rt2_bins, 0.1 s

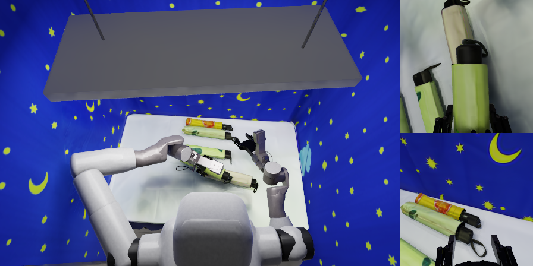R 493 -211 133, 87 32 -38, 30 -95 -10, 57. L 349 -35 111, -2 -46 -89, -85 47 -22, 55. Camera -12 22 1142, 47 -2 -88, -6 -100 -1

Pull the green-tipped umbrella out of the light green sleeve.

0 125 137 129 119 114 134 50 148 134 130 123 120 116 106
